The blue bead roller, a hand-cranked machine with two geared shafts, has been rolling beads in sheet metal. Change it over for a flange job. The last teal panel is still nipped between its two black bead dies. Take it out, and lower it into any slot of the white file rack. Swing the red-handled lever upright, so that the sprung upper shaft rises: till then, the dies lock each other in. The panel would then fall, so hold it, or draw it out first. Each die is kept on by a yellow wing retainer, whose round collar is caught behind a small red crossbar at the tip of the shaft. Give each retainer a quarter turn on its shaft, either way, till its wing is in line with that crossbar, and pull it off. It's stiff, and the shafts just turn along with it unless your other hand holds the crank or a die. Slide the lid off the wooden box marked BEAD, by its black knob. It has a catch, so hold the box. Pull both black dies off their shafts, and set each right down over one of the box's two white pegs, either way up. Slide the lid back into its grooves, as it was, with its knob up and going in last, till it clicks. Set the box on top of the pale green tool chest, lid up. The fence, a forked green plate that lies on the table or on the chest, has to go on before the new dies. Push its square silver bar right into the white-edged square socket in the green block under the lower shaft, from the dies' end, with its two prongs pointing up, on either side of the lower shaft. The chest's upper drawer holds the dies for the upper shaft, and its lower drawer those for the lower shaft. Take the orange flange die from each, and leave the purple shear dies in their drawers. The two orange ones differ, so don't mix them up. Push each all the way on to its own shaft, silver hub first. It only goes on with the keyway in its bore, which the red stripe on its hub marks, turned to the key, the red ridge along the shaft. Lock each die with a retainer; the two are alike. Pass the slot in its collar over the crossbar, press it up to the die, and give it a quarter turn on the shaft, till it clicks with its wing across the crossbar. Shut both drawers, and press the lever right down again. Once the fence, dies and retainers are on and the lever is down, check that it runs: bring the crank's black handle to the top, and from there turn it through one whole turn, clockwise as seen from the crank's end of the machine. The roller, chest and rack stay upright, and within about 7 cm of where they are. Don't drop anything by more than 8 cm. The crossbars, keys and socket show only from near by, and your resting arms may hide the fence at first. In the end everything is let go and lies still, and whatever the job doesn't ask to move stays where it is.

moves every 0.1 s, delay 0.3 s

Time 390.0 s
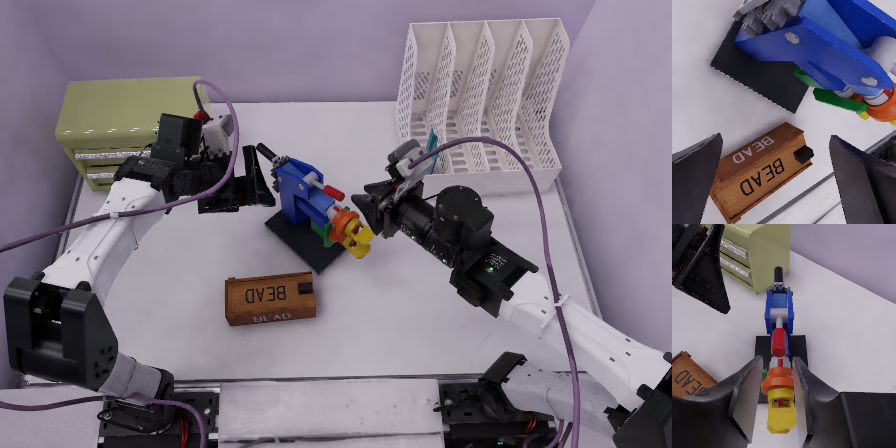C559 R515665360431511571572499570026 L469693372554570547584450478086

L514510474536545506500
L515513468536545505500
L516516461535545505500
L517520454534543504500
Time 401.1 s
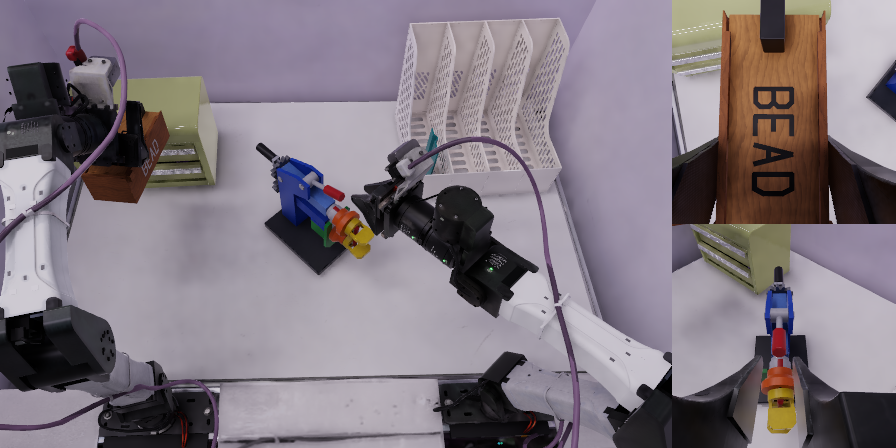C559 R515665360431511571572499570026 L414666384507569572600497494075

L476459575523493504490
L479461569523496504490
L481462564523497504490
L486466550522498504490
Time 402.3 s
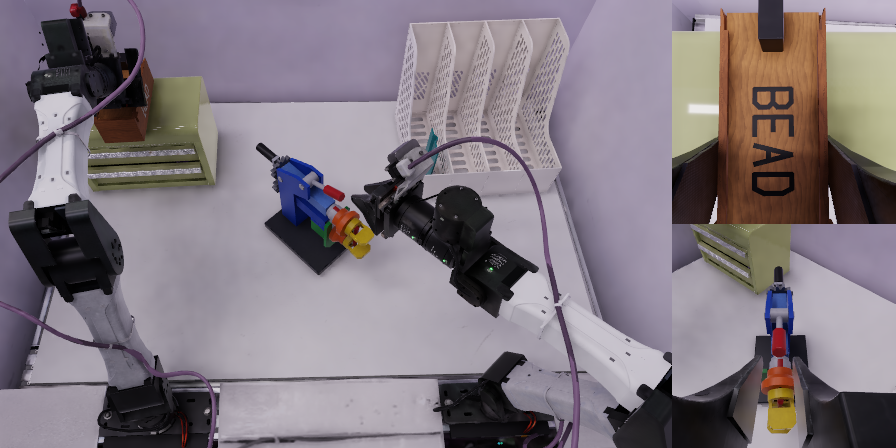C559 R515665360431511571572499570026 L401676423493562578600499510075

L497466509513499503490
L497466509513499503490
L497466508512499503490
L497466507512499502490
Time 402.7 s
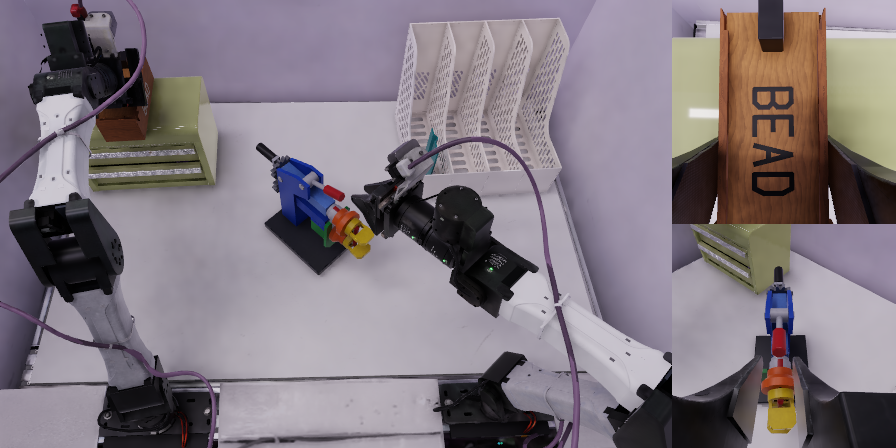C559 R515665360431511571572499570026 L401677425493561579600499510075

L497466507511499502490
L498467506511499502490
L498468506510499502490
L498471504509499502490
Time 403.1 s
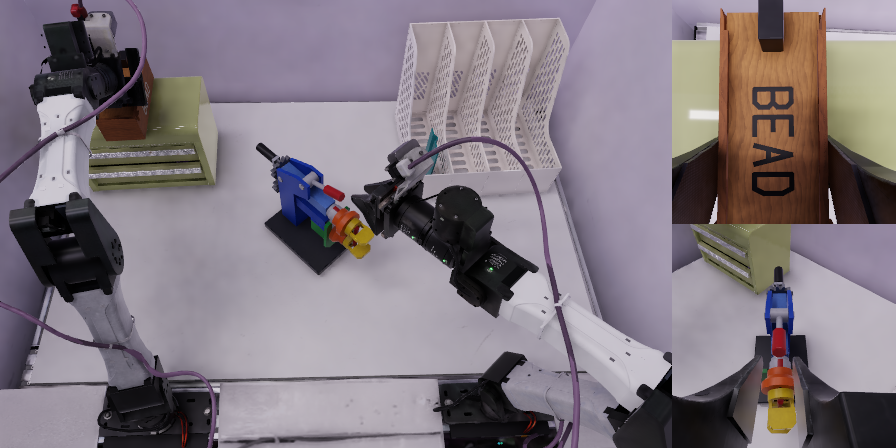C559 R515665360431511571572499570026 L401677425493560580600499510075

L499477503507500501490
L499484503505500501490
L499493502
hold
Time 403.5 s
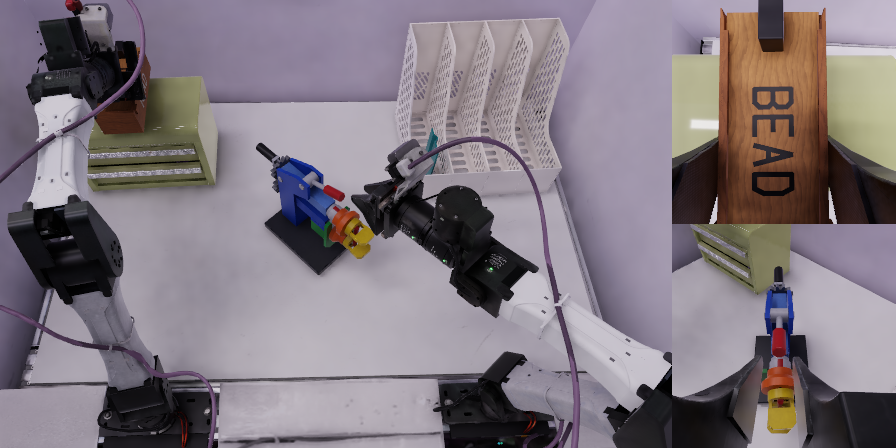C559 R515665360431511571572499570026 L401672426492555583600500510075

L500504500
L500505500
L500505500
L500505500
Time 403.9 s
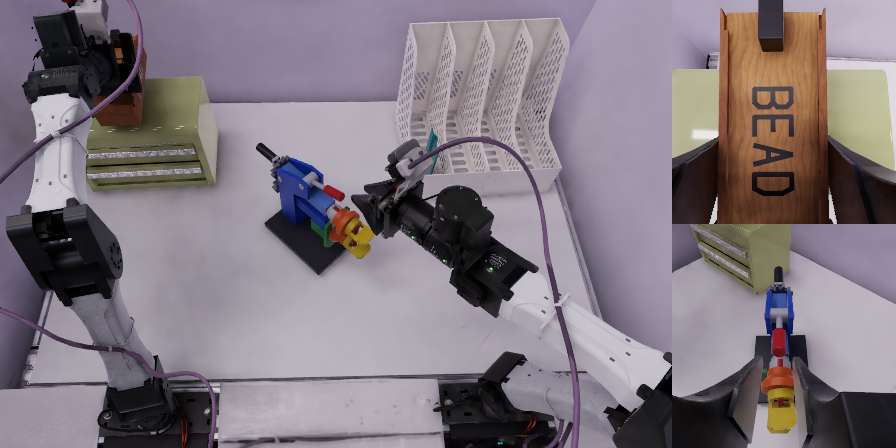C559 R515665360431511571572499570026 L401668427491551586600500510075

L500505500
L500504500
L500504500
L500504500
L500504500
L500504500
L500507500
L500510501497500499490
L500510501
L499513502497500499490
L499516503497500499490
L499518504496500499490
L498521505496500499490
L498524505495500499490
L498526506495500499490
L498528506494499499490
L498529506494499499490
L498527506494500499490
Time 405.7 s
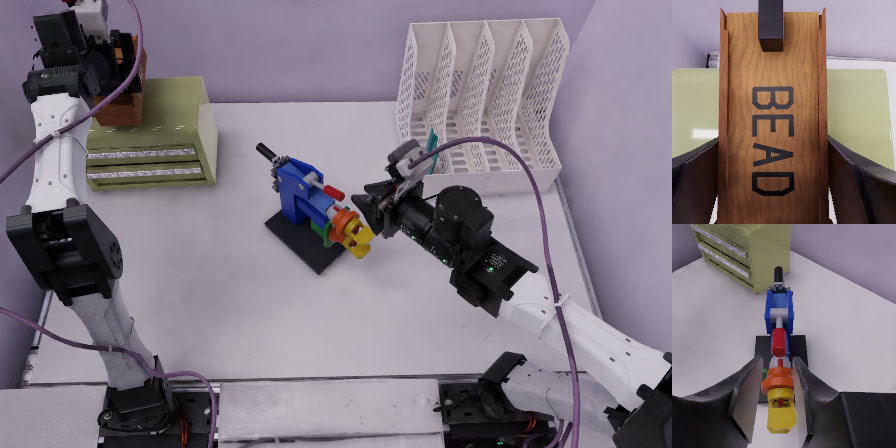C559 R515665360431511571572499570026 L401668427491551585600500510075

L499526506495500499490
L499526505495500499490
L499526505495500499490
L499527505494500499490
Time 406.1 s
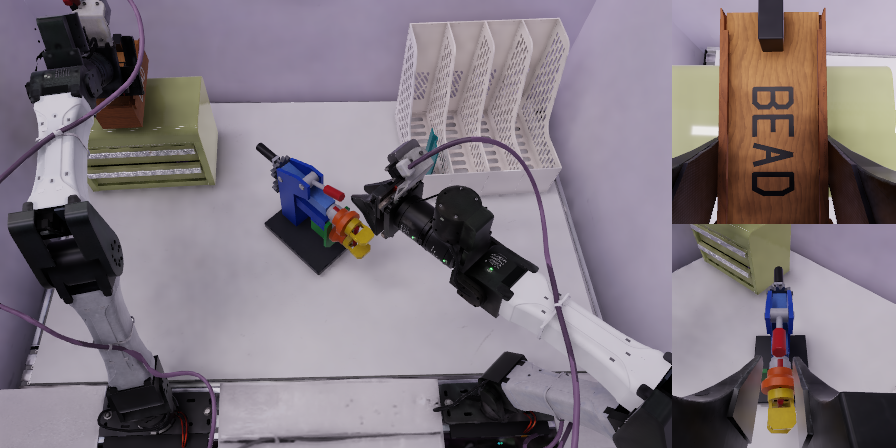C559 R515665360431511571572499570026 L400671428492553584600500510075

L499530506494500499490
L499532506494500498490
L499530506494500499490
L499527505494500499490
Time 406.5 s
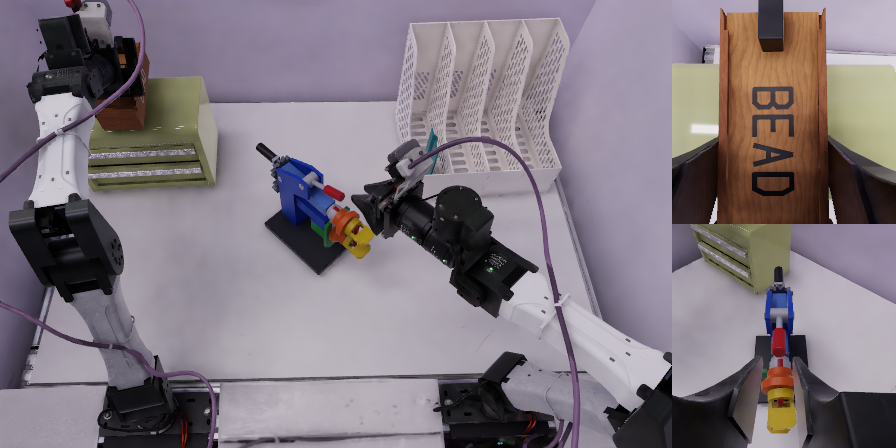C559 R515665360431511571572499570026 L400672428492554584600500510075

L499525504495500499490
L499522504495500499490
L500519503496500499490
L499518503496500499490
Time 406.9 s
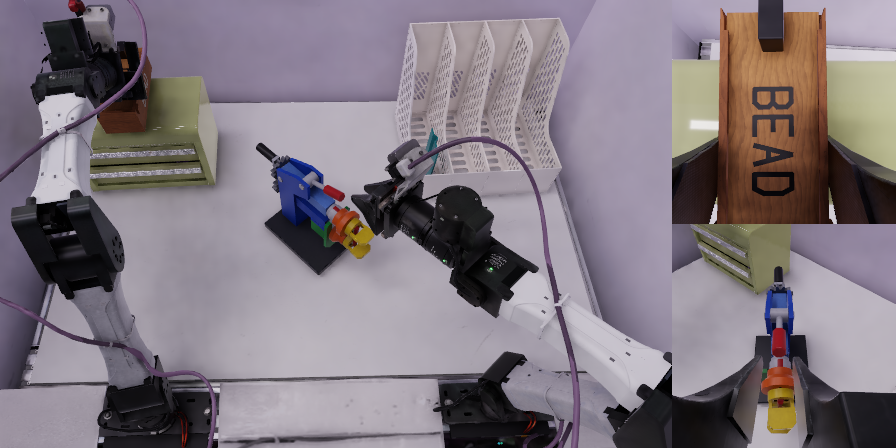C559 R515665360431511571572499570026 L400676429492556583599499510075

L500518503496500499490
L500518503496500499490
L500518502496500499490
L500518501496500499490
L500518500496500499490
L500517500496500499490
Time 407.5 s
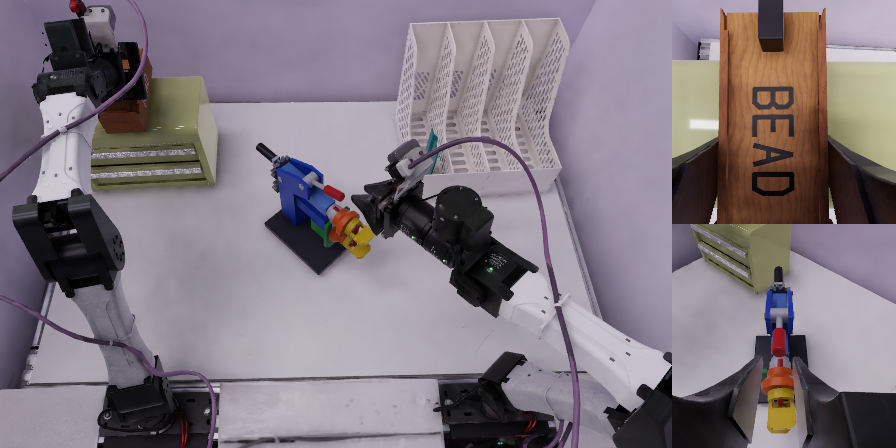C559 R515665360431511571572499570026 L400676429492556582599499510075

L500516499496500499490
L500515498496500499490
L500514497496500499490
L500514497496500499490
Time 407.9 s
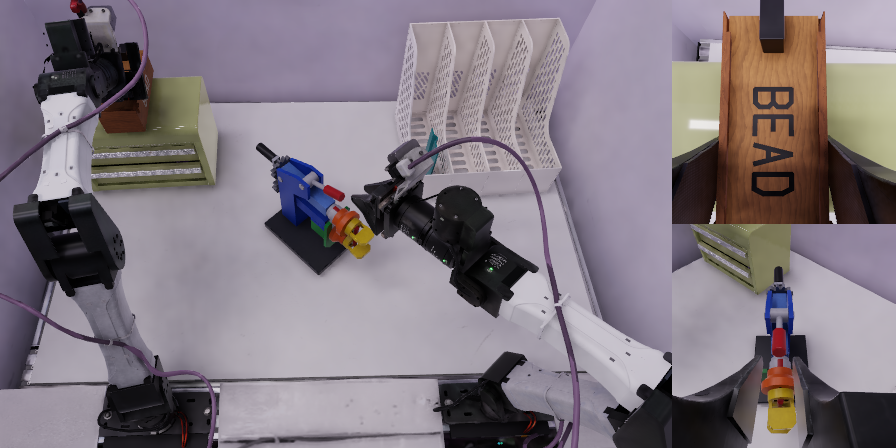C559 R515665360431511571572499570026 L400677430492556583599499510075

L500514497496500499490
L500514497496500499490
L500514497496500500490
L500500500500500500490
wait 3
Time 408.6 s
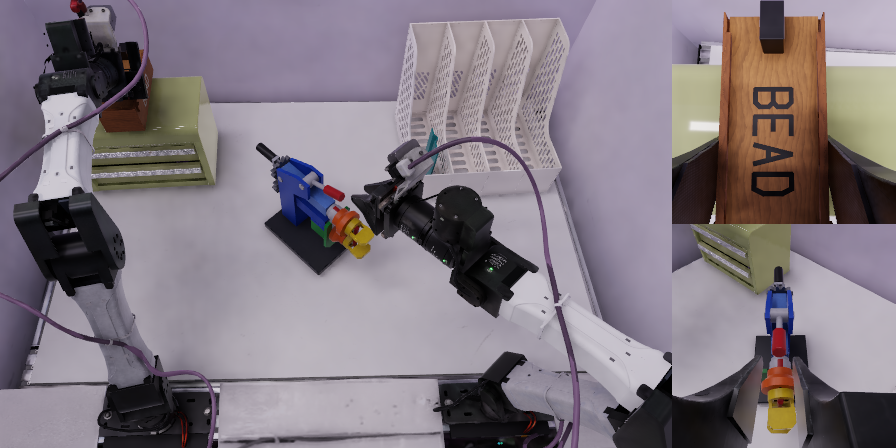C559 R515665360431511571572499570026 L400677431492555583599499510075

L500501500500500500514
L500501500500500500506
L500501500500500500505
L500498497
L501492496
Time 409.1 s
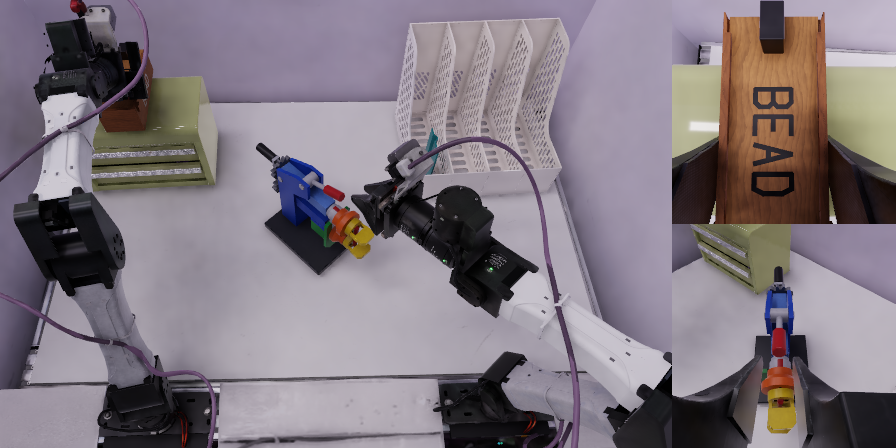C559 R515665360431511571572499570026 L400677431492555583599499510079

L501491496
L501491496
L501490496501500500507
L501489497501500500507
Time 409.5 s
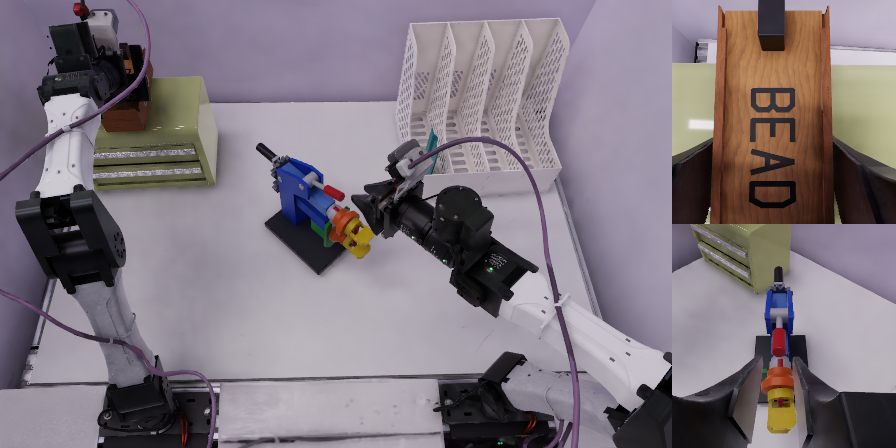C559 R515665360431511571572499570026 L400679432492556582599499510080

L501483493502500501506
L501477489503500501500
L502466482505500501500
L503460477506500501500
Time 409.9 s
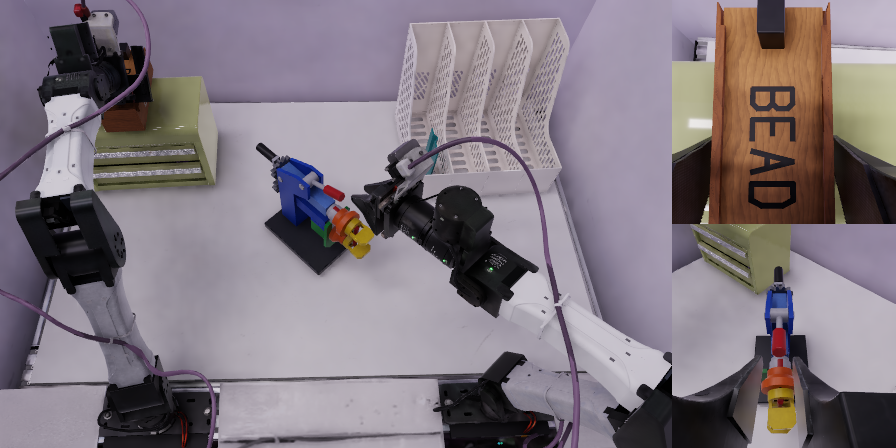C559 R515665360431511571572499570026 L400680431492557582599499510086

L503459470505500501500
L503460467504500501500
L504464455
L505467446
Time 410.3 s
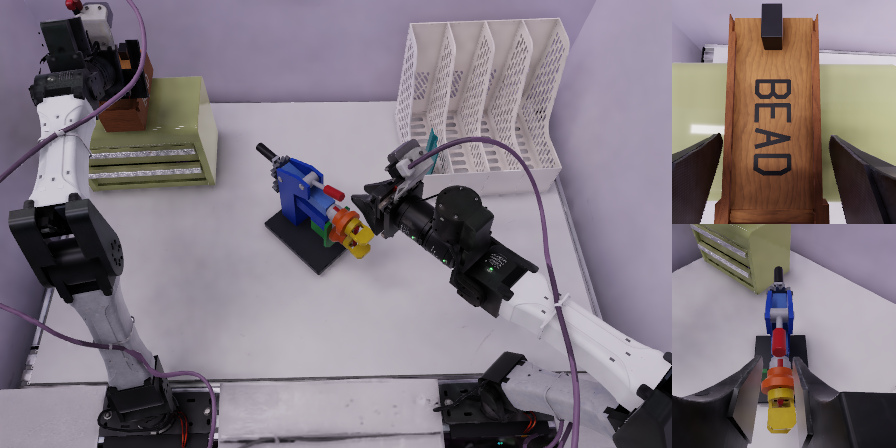C559 R515665360431511571572499570026 L401671427491552585599500510086

L505474446
L505478452
L504492471
L504507486496502499500
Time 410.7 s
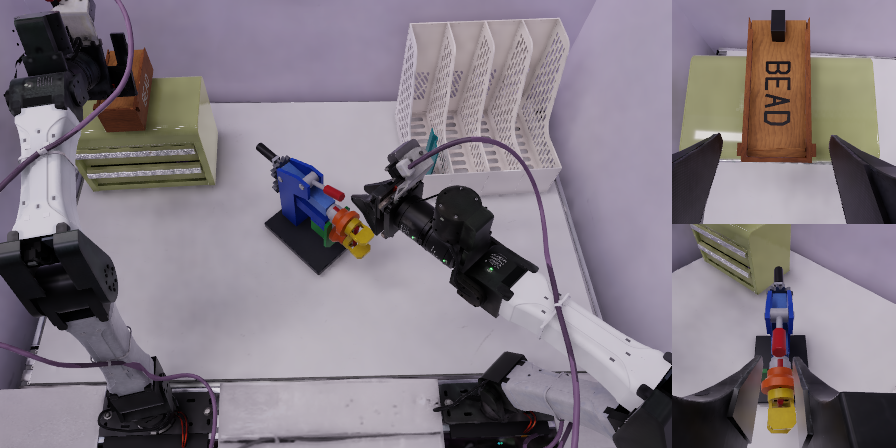C559 R515665360431511571572499570026 L401657414490548587599500512086

L502516497495502499500
L501518500495502499500
L501511501497502500500
L501508501497502500500
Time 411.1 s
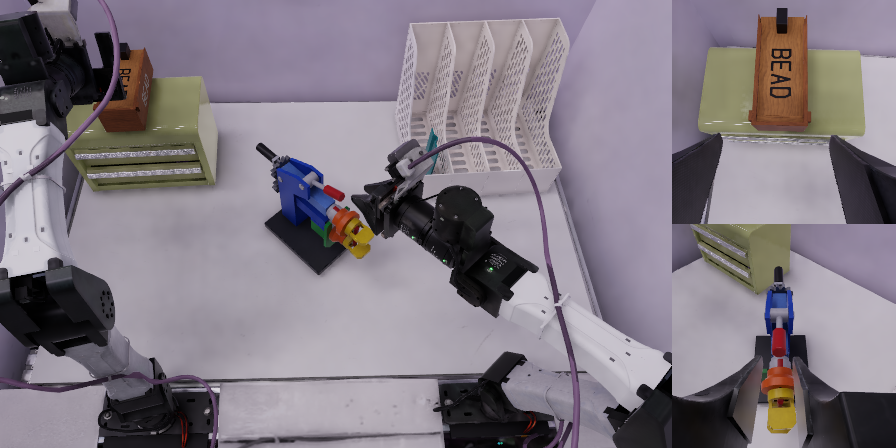C559 R515665360431511571572499570026 L402649405489546588599500512086

L501508501497502500500
L500507501
L500506502
L499504503
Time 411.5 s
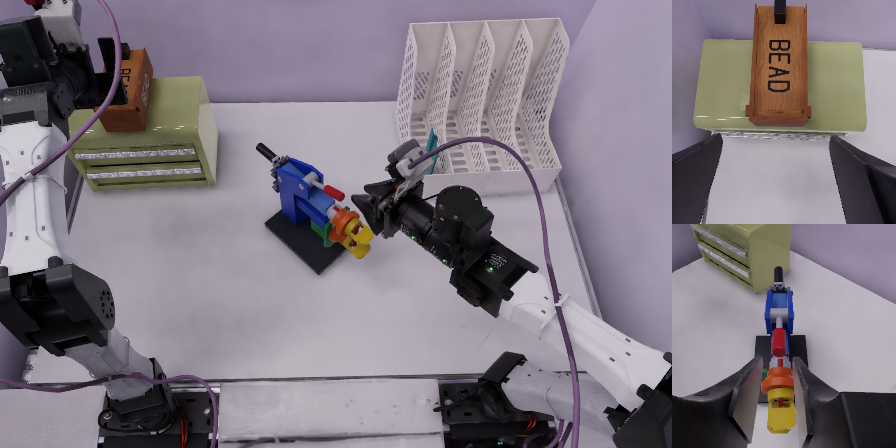C559 R515665360431511571572499570026 L403651404490548587599500512086

L499504503
L499502503
hold
L500496500
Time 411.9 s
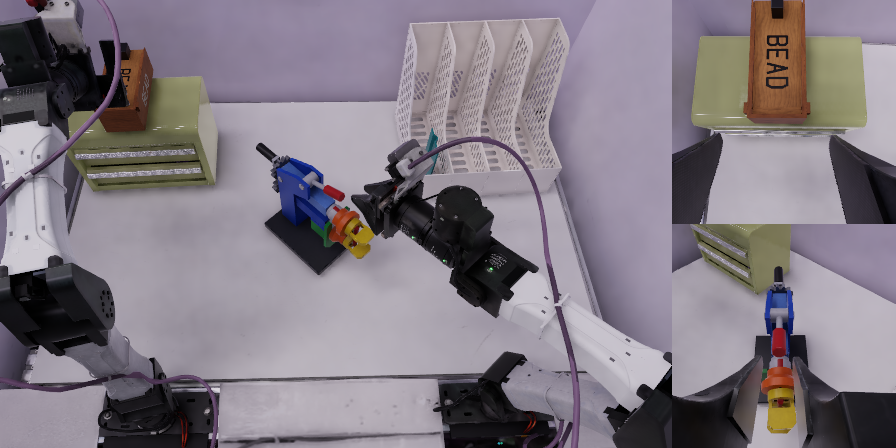C559 R515665360431511571572499570026 L403653404491549586599500510086

L500495500
L500494500
L500494500
L500495500
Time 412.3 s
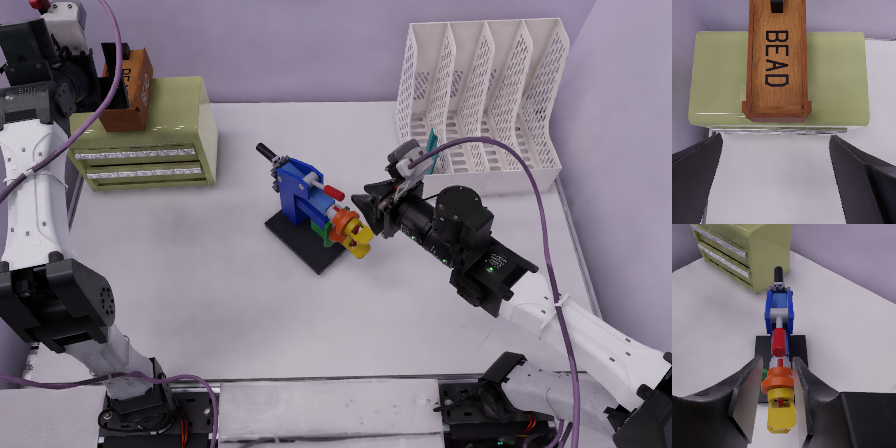C559 R515665360431511571572499570026 L403654405491551586599500510086

L500497500
hold
hold
hold
hold
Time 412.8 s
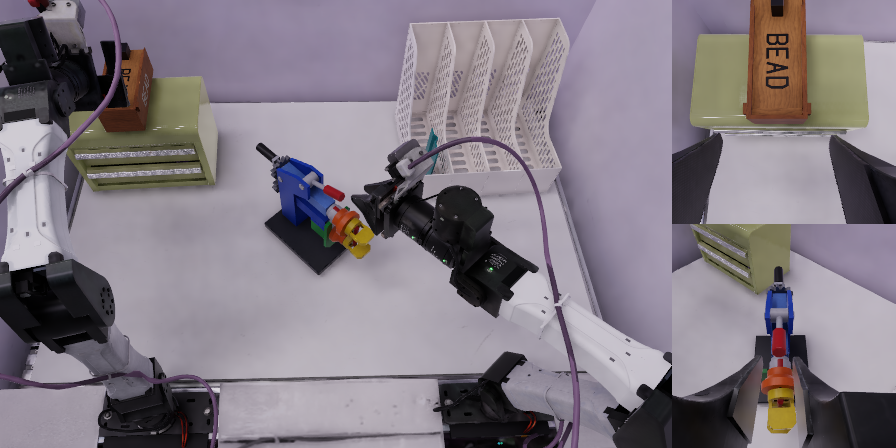C559 R515665360431511571572499570026 L403653405491550586599500510086

hold
hold
hold
hold
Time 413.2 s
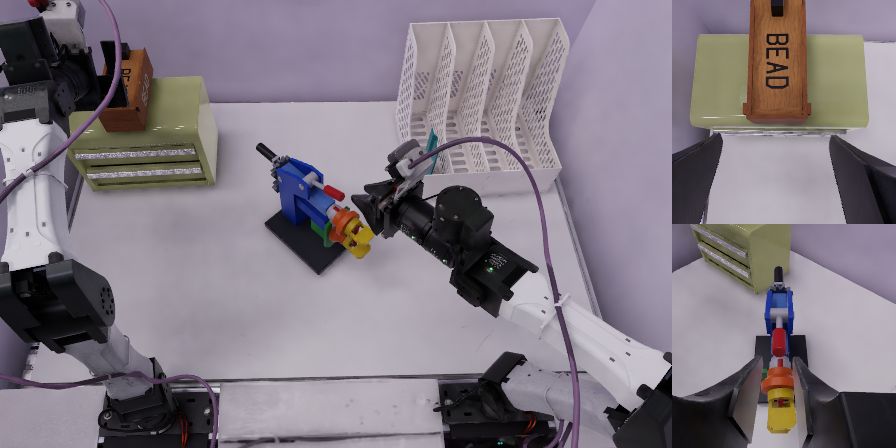C559 R515665360431511571572499570026 L403653405491550586599500510086

hold
hold
hold
hold
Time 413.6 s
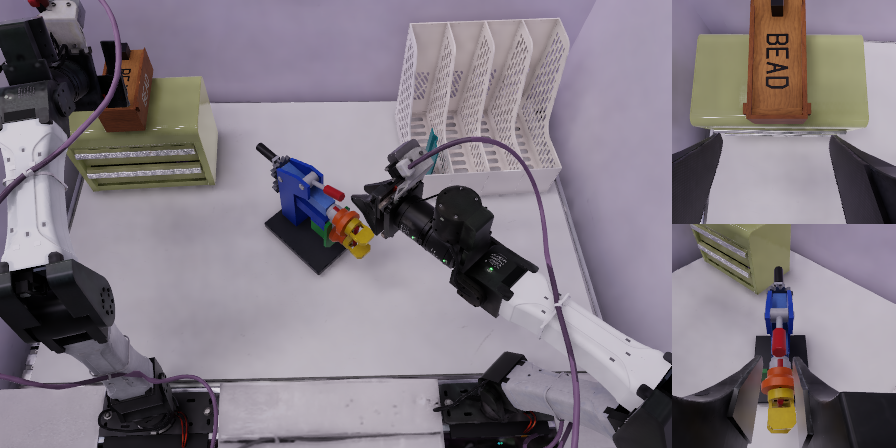C559 R515665360431511571572499570026 L403653405491550586599500510086

done
